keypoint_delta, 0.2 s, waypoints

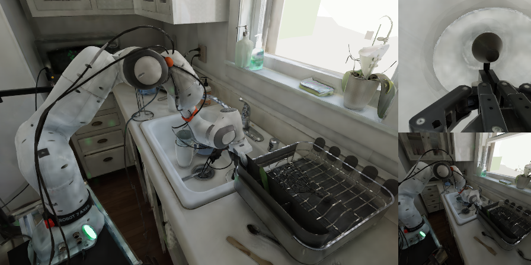R 198 714 720, 24 96 -11, 38 1 92, 7. Camera 589, 0 55 84, 100 0 0

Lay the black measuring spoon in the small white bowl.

R504508502503500506498500493
